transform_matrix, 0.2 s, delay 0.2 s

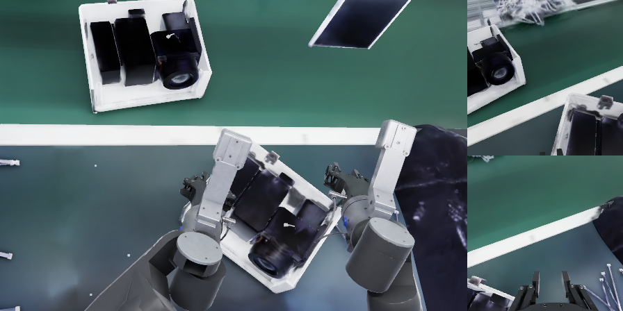R 385 -201 172, 66 -28 -69, -39 -92 0, 29. L 398 30 116, 69 -26 -67, -36 -93 0, 15. Camera 130 199 877, 37 -25 -90, -10 -97 23
right matrix: 0.641 -0.388 0.662 0.385 -0.268 -0.922 -0.281 -0.201 0.719 0.002 -0.695 0.172; gripper: 0.029
left matrix: 0.627 -0.356 0.693 0.398 -0.242 -0.934 -0.261 0.030 0.740 -0.004 -0.672 0.116; gripper: 0.015

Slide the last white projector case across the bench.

right matrix: 0.641 -0.388 0.662 0.385 -0.268 -0.922 -0.281 -0.201 0.719 0.003 -0.695 0.171; gripper: 0.030
left matrix: 0.578 -0.508 0.639 0.398 -0.343 -0.862 -0.374 0.029 0.740 -0.003 -0.672 0.117; gripper: 0.027
